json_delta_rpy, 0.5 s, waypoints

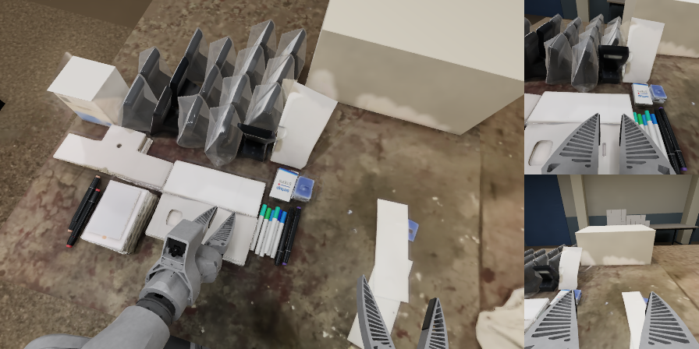R 329 -458 224, 87 -32 -37, -36 -93 -5, 119. L 507 -152 118, 66 -34 -66, -39 -92 9, 35. Camera 386 -205 710, 34 -7 -94, -8 -100 5

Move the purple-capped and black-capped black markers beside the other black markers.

{"right": {"position": {"x": 0.1, "y": -0.1, "z": 0.3}}, "left": {"position": {"x": -39.0, "y": -105.4, "z": -26.0}, "rotation": {"roll": 0.4, "pitch": 0.0, "yaw": 0.4}, "grip": 0.29}}
